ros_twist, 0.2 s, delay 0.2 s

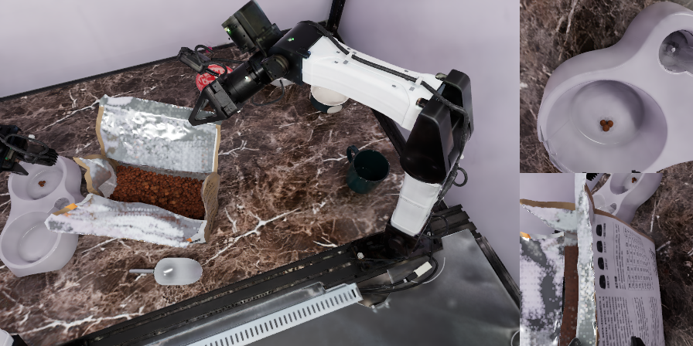R 321 -47 260, -4 85 -52, 65 -38 -66, 31. L 415 349 125, 0 -7 -100, -91 40 -3, 28. Camera -72 -34 790, 41 -15 -90, -32 -95 1

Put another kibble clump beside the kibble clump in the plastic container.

right_twist: {linear: {x: 0.000, y: 0.000, z: 0.000}, angular: {x: 0.00, y: 0.00, z: 0.00}}
right_gripper: {position: 0.031}
left_twist: {linear: {x: -0.072, y: -0.107, z: 0.144}, angular: {x: -0.02, y: -0.11, z: -0.02}}
left_gripper: {position: 0.028}
